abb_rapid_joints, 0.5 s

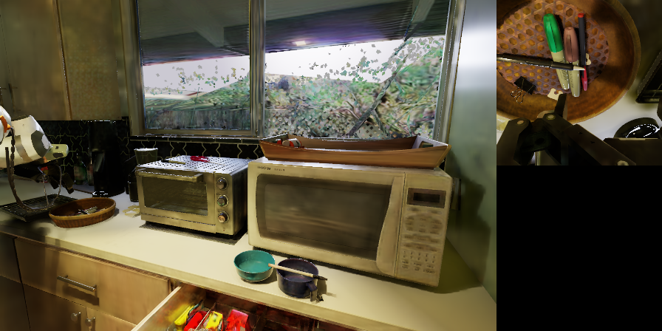R joints 50 41 -2 -72 -15 137 49, 586 612 135, 40 19 -90, -16 98 14, 88. Camera 33 -602 438, 86 48 -18, 48 -87 -1
MoveAbsJ [49.6,40.5,-2.0,-72.0,-14.9,137.4,49.3], vmax, fine, tool0;
g_MoveTo 87.8;

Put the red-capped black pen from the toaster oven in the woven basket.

MoveAbsJ [50.4,39.5,-2.8,-72.8,-15.4,136.0,49.8], vmax, fine, tool0;
g_MoveTo 88.0;
